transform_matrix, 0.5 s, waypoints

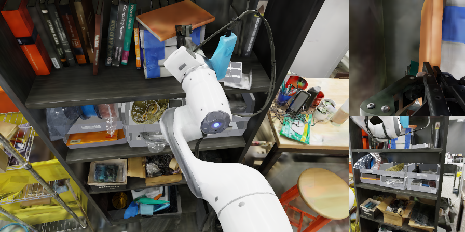R 602 70 701, 93 34 9, 8 5 -100, 5. Camera -16 3 1053, 63 8 -77, 13 -99 1
matrix: 0.347 0.076 0.935 0.602 -0.938 0.048 0.344 0.070 -0.019 -0.996 0.087 0.701; gripper: 0.005

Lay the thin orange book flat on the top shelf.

matrix: 0.140 0.068 0.988 0.458 -0.988 -0.061 0.144 0.161 0.070 -0.996 0.059 0.750; gripper: 0.000
